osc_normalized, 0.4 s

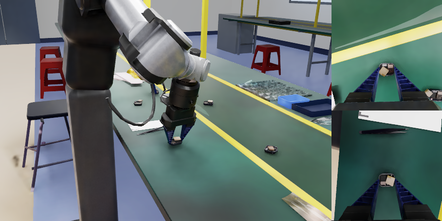R 202 -191 21, -6 34 -94, 99 17 0, 44. L 329 397 21, 34 -8 -94, -25 -97 0, 44. Camera -184 -1137 501, 33 88 -34, 94 -35 0

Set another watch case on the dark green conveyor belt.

[0.004, 0.001, 0.110, -0.002, 0.001, 0.003, 0.30, -0.002, -0.001, 0.107, 0.000, 0.000, 0.000, 0.28]
